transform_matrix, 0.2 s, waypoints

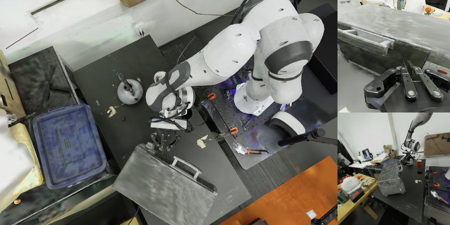R 506 35 176, 50 70 -50, 82 -57 1, 11. Camera 537 122 1187, -13 -23 -97, -87 50 0
matrix: 0.279 0.818 0.502 0.506 0.419 -0.575 0.703 0.035 0.864 0.014 -0.504 0.176; gripper: 0.011

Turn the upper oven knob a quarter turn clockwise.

matrix: 0.221 0.813 0.539 0.486 0.448 -0.575 0.685 0.014 0.867 0.090 -0.491 0.178; gripper: 0.015
